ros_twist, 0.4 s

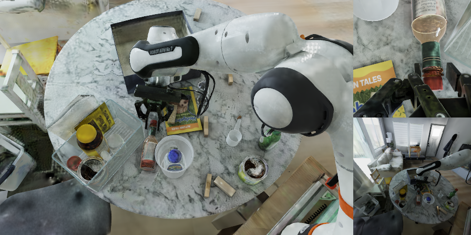R 588 101 24, -40 47 -79, 71 71 6, 40. Camera 255 295 848, 33 -31 -89, -64 -77 3

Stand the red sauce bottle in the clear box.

twist: {linear: {x: 0.001, y: -0.001, z: 0.000}, angular: {x: 0.00, y: 0.00, z: 0.00}}
gripper: {position: 0.040}
